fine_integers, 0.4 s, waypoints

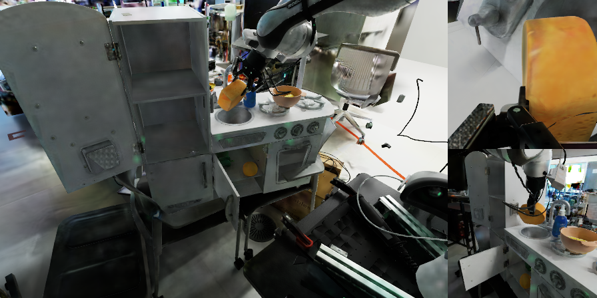R 780 -8 391, 45 26 -85, -82 -26 -51, 49. Camera 97 538 744, 66 -46 -59, -58 -82 -1
77992,-777,39113,-21423,15185,-3040,4865

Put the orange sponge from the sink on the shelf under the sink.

65208,4592,39025,-25163,14520,-6946,814
